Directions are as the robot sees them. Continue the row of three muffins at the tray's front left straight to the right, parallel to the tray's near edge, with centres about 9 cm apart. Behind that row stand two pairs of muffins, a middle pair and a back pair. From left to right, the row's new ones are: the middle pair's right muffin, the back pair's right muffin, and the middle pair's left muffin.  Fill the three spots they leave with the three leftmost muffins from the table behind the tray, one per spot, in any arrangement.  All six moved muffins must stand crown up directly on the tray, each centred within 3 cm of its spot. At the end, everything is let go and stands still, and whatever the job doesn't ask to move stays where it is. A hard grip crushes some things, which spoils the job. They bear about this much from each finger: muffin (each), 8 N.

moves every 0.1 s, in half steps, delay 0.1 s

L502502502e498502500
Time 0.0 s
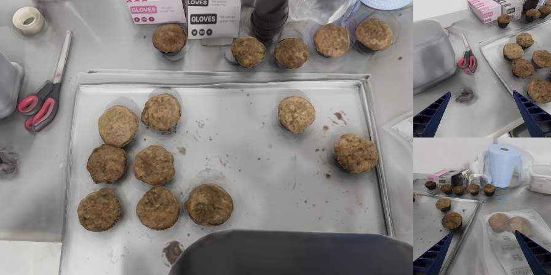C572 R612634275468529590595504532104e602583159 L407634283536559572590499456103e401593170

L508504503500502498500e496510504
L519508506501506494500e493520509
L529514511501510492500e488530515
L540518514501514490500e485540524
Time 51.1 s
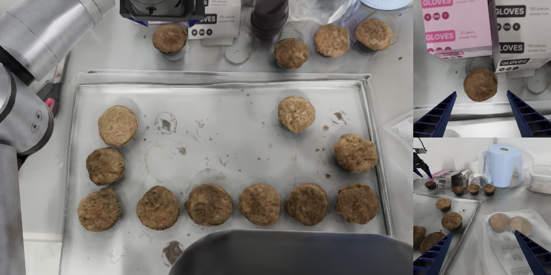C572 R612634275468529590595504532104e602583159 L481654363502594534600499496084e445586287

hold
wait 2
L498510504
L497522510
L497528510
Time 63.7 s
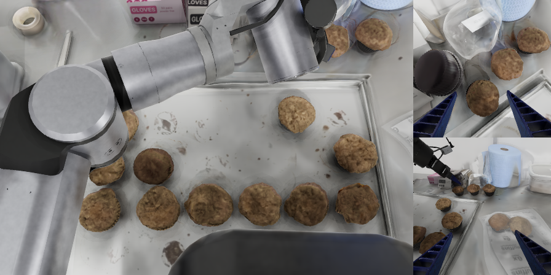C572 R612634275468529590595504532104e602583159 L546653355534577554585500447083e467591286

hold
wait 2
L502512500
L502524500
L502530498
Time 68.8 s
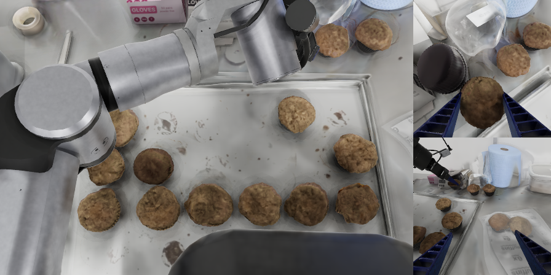C572 R612634275468529590595504532104e602583159 L541656356537576553583498445064e460593287

L412508490497508494500e394510502
L403506481497510494500e382508491
L396506470500510496500e375506480
L389504458502512496500e371502466
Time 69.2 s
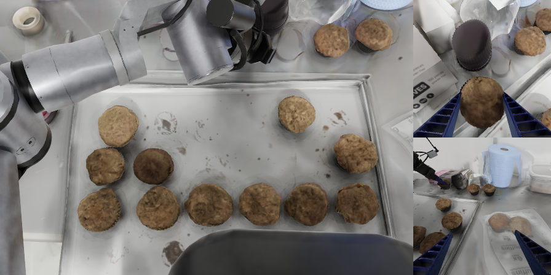C572 R612634275468529590595504532104e602583159 L522657354543576550580494440064e438594286

L389504442502514498500e374498452
L392502432502512502500e381492441
L404502420502512504500e394486436
L414502415502512504500e408482430
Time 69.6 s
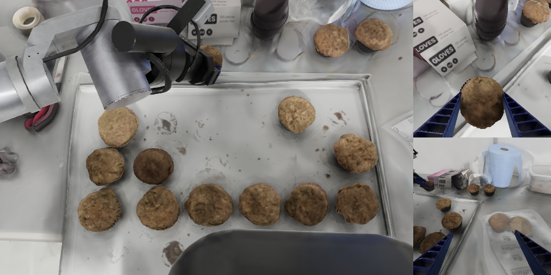C572 R612634275468529590595504532104e602583159 L499657343547575548575495434064e413593276

L424502414501512506500e422478430
L438502418501512506500e438476435
L454502429501510506500e453478443
L467504443500508504500e467482457
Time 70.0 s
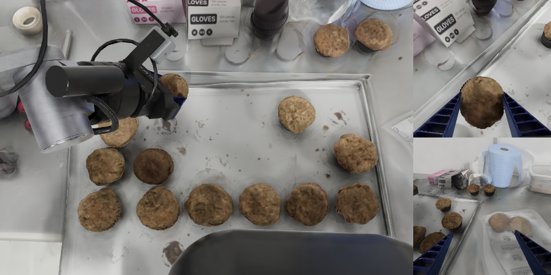C572 R612634275468529590595504532104e602583159 L484657327547576545570499429064e398588263

L482502466500506502500e481490474
L492502487e493496489
L500500496
hold
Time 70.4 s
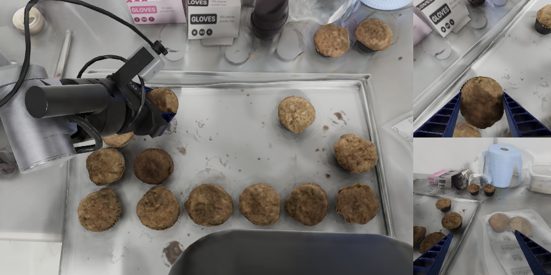C572 R612634275468529590595504532104e602583159 L480657321547577544568500427064e394586258

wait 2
L500514498
L500526498
L502520496
L502518498
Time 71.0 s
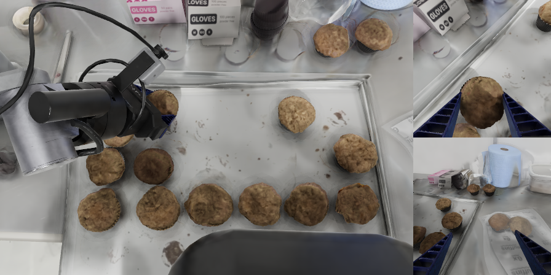C572 R612634275468529590595504532104e602583159 L480659321547576544568500426064e394587258

L502522500
L502528498
L500526500
L500518500
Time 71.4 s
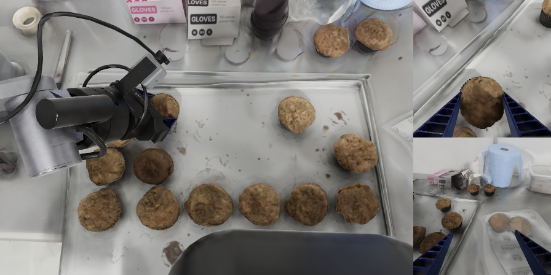C572 R612634275468529590595504532104e602583159 L480664321547576544568500426064e394589258

L500512500
L502506500500500500514
L502506500500500500511
L500504498498500500505
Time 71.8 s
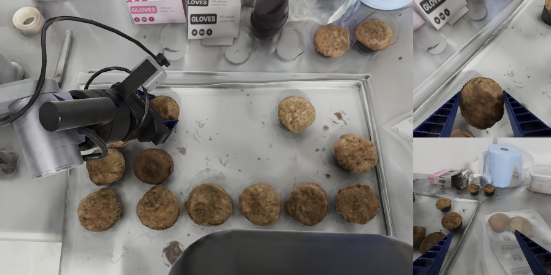C572 R612634275468529590595504532104e602583159 L480665321547576544568500426072e395591259

L500504498
hold
hold
L500490500
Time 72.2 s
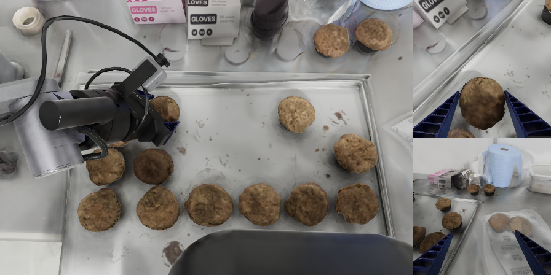C572 R612634275468529590595504532104e602583159 L480666321547577543568500426075e395590259

L500478500
L500468502
L500468500
L500468500502500500528
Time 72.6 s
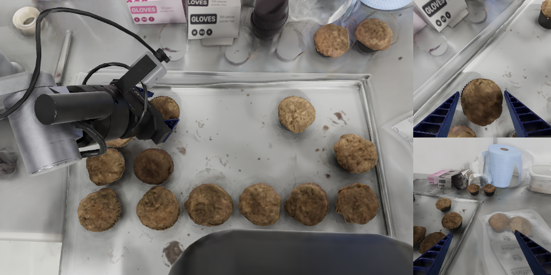C572 R612634275468529590595504532104e602583159 L480662321547577543568499426075e395588259

L500468500502500500528
L500468500500500500516
L500468502
L500468502
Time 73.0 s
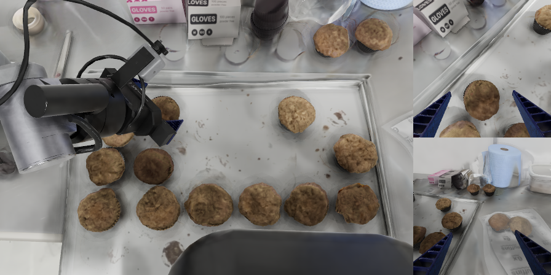C572 R612634275468529590595504532104e602583159 L480656321547577543568500426102e394585258

L498468502
L498476500
L500488500
hold
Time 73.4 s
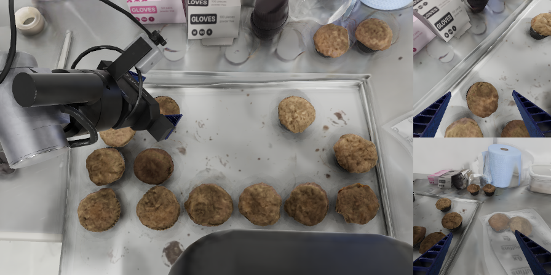C572 R612634275468529590595504532104e602583159 L480651321547577543568500427102e394583257

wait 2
L484494498496494500500e495494493
L444480488489476505500e487480473
L400466473481456510500e478464452
L380454451475446513500e475454436
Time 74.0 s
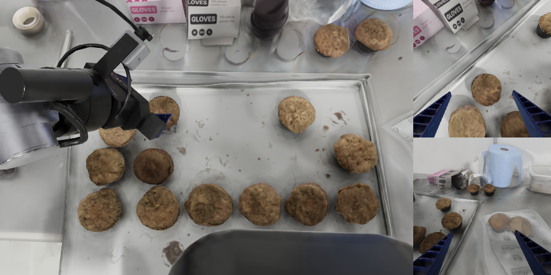C572 R612634275468529590595504532104e602583159 L475649320542579544574498432102e393581255

L376452438478446517500e480454434
L395458440484454516500e485460441
L435474455489470511500e494474460
L476488481494488505500e498490486
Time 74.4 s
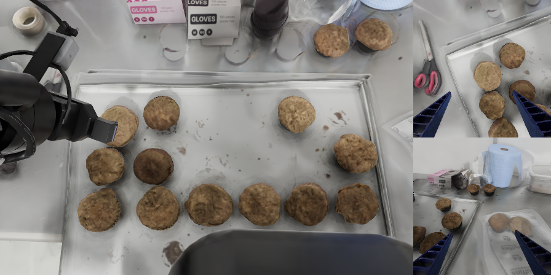C572 R612634275468529590595504532104e602583159 L449640307515590541595499467102e389572241

L495496494
hold
hold
hold
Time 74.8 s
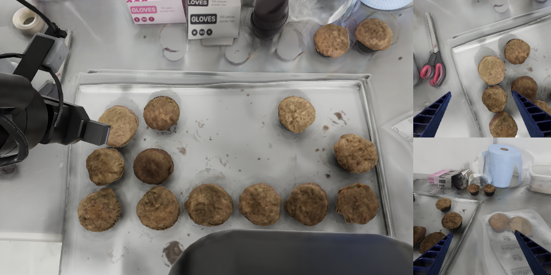C572 R612634275468529590595504532104e602583159 L447639305513591540596500470102e388571240

hold
hold
hold
hold
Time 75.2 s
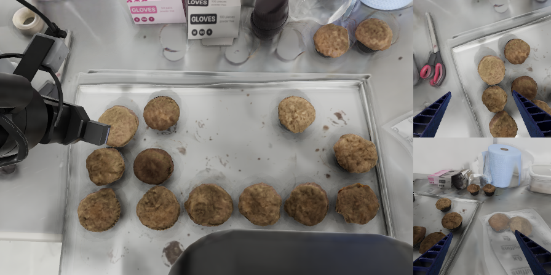C572 R612634275468529590595504532104e602583159 L447639305513591540596500470102e388571240

hold
hold
hold
hold
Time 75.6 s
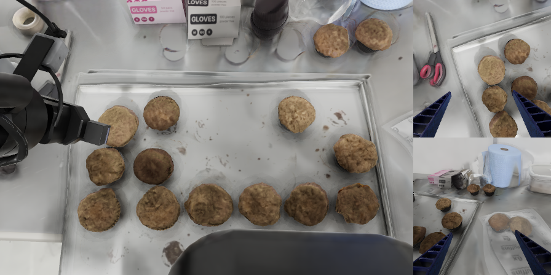C572 R612634275468529590595504532104e602583159 L447639305513591540596500470102e388571240

hold
hold
hold
